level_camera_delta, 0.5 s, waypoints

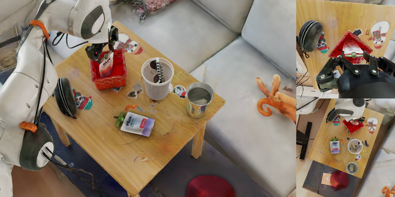R -165 1057 817, 0 100 0, 65 0 76, 68. Camera 1180, 0 86 51, 100 0 0

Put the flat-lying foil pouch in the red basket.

R496498496500500500520
